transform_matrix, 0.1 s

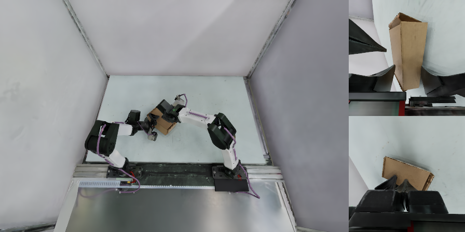R 327 68 94, 59 12 -80, -37 -84 -40, 0. L 318 139 43, 31 -79 -53, -47 36 -81, 73. Camera -179 2 985, 50 2 -87, 1 -100 -1
right matrix: 0.715 -0.371 0.592 0.327 -0.535 -0.836 0.123 0.068 0.450 -0.405 -0.796 0.094; gripper: 0.000
left matrix: -0.828 -0.469 0.306 0.318 -0.496 0.360 -0.790 0.139 0.260 -0.806 -0.531 0.043; gripper: 0.073

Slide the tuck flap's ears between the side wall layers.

right matrix: 0.714 -0.372 0.594 0.327 -0.536 -0.835 0.122 0.068 0.450 -0.405 -0.796 0.094
left matrix: -0.835 -0.458 0.305 0.316 -0.492 0.373 -0.787 0.139 0.247 -0.807 -0.536 0.047
